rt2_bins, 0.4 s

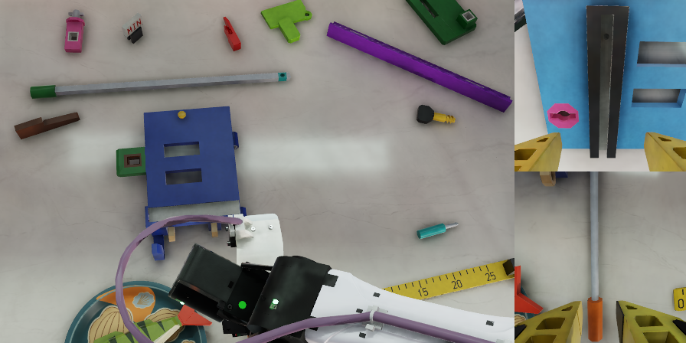R 184 -32 76, 34 5 -94, 11 -99 -1, 21. L 350 467 72, 3 4 -100, 85 -52 0, 54. Camera 3 2 859, 40 -5 -91, -3 -100 4

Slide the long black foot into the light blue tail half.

0 128 128 128 128 128 128 195 130 127 119 128 128 128 103
